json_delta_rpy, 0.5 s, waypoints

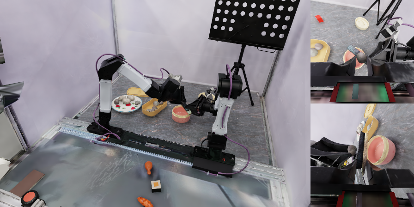R 245 -119 104, 30 94 -17, 33 -27 -90, 32. L 256 -79 144, 86 -34 -37, -25 -93 28, 34. Camera -778 -256 817, 79 26 -56, 32 -95 0

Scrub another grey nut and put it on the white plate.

{"right": {"position": {"x": 1.4, "y": 0.6, "z": 4.8}, "rotation": {"roll": 0.4, "pitch": -0.9, "yaw": 0.0}, "grip": 0.00}, "left": {"position": {"x": -0.2, "y": -0.1, "z": -3.2}, "rotation": {"roll": -0.2, "pitch": 0.1, "yaw": 0.3}, "grip": 0.00}}
